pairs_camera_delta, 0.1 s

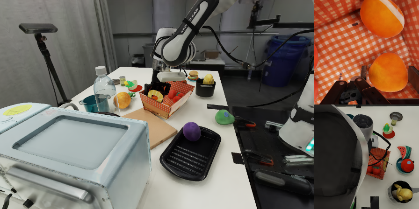R -9 -14 801, -15 88 44, -84 12 -52, 66. Camera 434, -3 -87 -50

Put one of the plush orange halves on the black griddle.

position x=+0 y=+0 z=+0 rotation rx=-0.1 ry=+0.0 rz=+0.0 grip=-3
